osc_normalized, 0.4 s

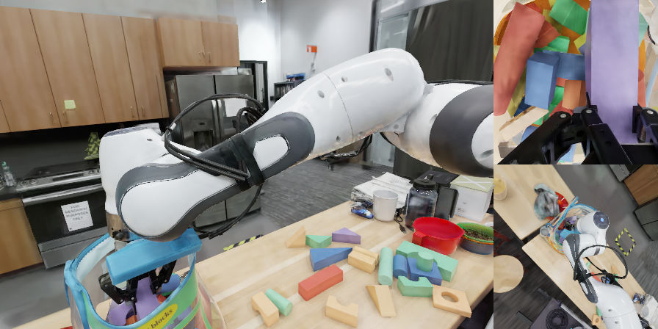R 498 600 205, 5 9 -99, -4 100 9, 32. Camera 59 635 585, 79 -55 -28, -59 -81 -7

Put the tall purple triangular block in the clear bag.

[0.003, -0.005, 0.005, 0.000, 0.000, 0.000, 1.00]
